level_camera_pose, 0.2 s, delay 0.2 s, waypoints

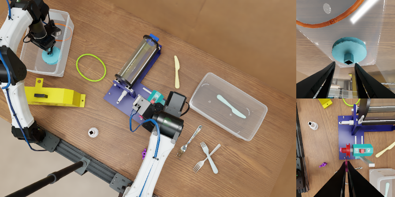R 5 759 55, -29 94 20, 58 0 82, 5. L -494 902 387, -18 95 -27, 85 1 -52, 44. Camera 959, 0 99 16, 100 0 0
R501690264471594520558500582005 L376725347482595473585501448044

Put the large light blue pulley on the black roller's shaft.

R501690264471594520557500582000 L377730344484594469585497448045
